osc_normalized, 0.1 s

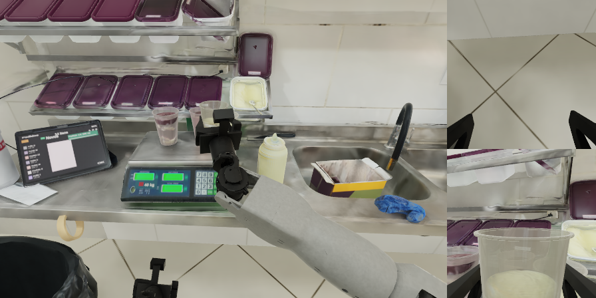R 716 87 246, 90 22 37, 23 -97 0, 69. L 586 275 -304, 77 4 -64, -3 -99 -10, 89. Base. Camera 151 59 466, 88 0 -48, 1 -100 0

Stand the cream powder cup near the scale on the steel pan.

[0.034, -0.035, -0.019, 0.030, -0.007, -0.053, -0.43, 0.000, 0.000, 0.000, 0.000, 0.000, 0.000, -0.98, 0.000, 0.000, 0.000]
